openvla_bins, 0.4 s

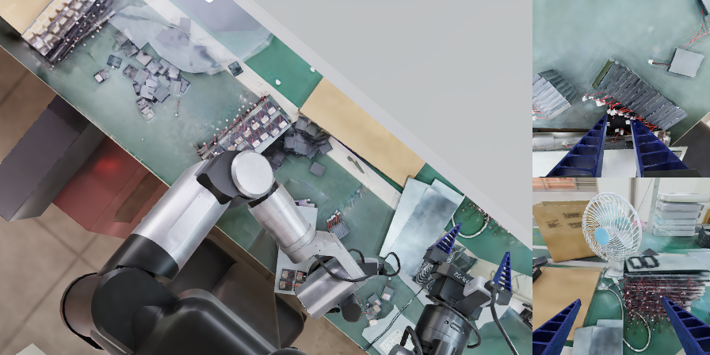R 411 122 989, 51 -82 26, 85 52 -2, 103. L 131 194 1211, 9 1 100, -1 100 -1, 31. Camera 1228, 0 -1 -100

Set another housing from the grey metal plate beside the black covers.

128 128 128 128 128 128 255 127 129 110 124 126 111 74
